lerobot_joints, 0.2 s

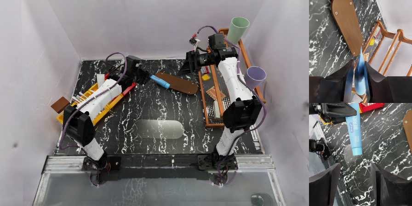R joints 8 105 110 -59 -57 -9, 380 -116 298, 22 87 -44, 68 -46 -57, 53. L joints -29 96 84 -27 -6 -81, 414 47 232, 72 -30 -62, 47 -44 76, 14. Camera -176 2 947, 50 2 -86, 0 -100 -2
{"right_j1.pos": 7.6, "right_j2.pos": 105.0, "right_j3.pos": 110.3, "right_j4.pos": -58.5, "right_j5.pos": -57.4, "right_j6.pos": -8.5, "right_grip.pos": 59, "left_j1.pos": -29.1, "left_j2.pos": 96.1, "left_j3.pos": 84.4, "left_j4.pos": -27.5, "left_j5.pos": -5.8, "left_j6.pos": -81.4, "left_grip.pos": 16}

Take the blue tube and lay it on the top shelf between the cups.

{"right_j1.pos": 10.9, "right_j2.pos": 111.8, "right_j3.pos": 117.4, "right_j4.pos": -58.1, "right_j5.pos": -62.4, "right_j6.pos": -12.3, "right_grip.pos": 58, "left_j1.pos": -29.2, "left_j2.pos": 96.4, "left_j3.pos": 87.2, "left_j4.pos": -25.1, "left_j5.pos": -3.6, "left_j6.pos": -82.1, "left_grip.pos": 0}
